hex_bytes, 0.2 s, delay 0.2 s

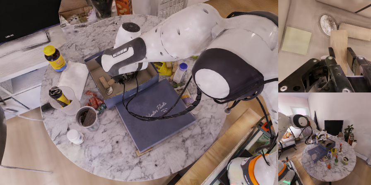R -135 808 484, -29 95 -8, -68 -15 72, 26. Camera 884, -1 89 45, 100 1 0

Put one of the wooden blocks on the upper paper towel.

98891A6C07D07F782EFE8
